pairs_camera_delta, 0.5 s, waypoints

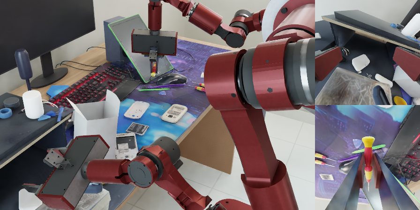R -12 -135 1406, -2 80 60, -99 -9 9, 12. L -260 146 852, -81 9 58, 36 -70 62, 92. Camera 716, 0 -85 -52

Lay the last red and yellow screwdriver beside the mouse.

R: position x=+69 y=+24 z=+13 rotation rx=-1.4 ry=-26.2 rz=-15.4 grip=-12 | L: position x=-1 y=-2 z=-2
